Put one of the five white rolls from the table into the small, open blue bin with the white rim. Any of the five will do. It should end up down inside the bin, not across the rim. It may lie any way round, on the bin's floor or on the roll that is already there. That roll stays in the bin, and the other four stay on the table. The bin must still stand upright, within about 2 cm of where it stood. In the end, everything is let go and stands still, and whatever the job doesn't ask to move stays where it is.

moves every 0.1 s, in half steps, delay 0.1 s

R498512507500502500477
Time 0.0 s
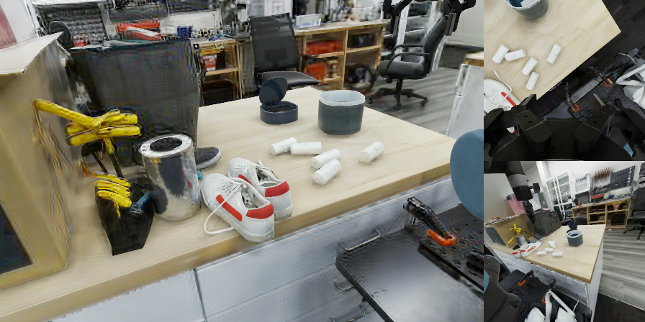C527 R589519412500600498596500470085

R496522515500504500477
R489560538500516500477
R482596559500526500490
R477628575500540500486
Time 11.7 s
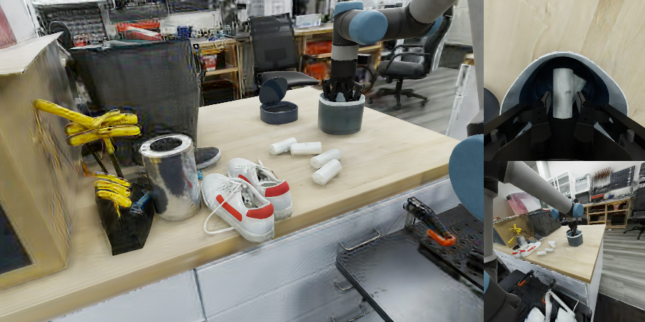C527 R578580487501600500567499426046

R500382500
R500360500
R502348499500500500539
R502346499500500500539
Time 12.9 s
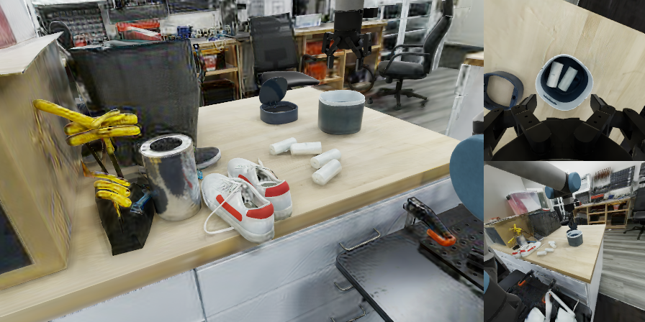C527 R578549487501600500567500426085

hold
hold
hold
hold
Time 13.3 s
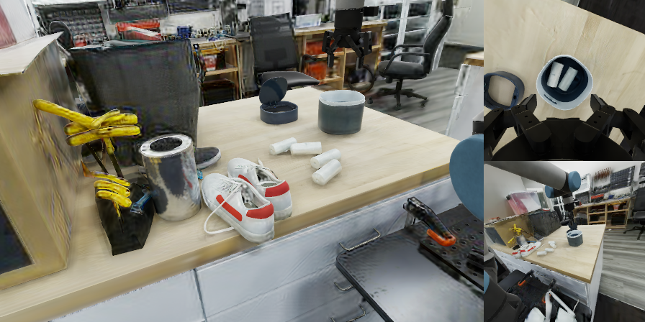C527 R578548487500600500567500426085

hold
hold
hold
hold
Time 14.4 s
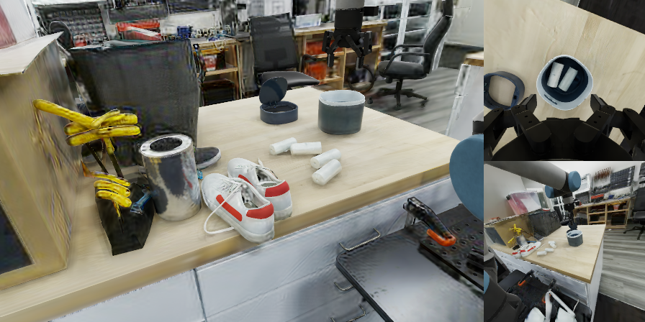C527 R578548488500600500567500426085

done
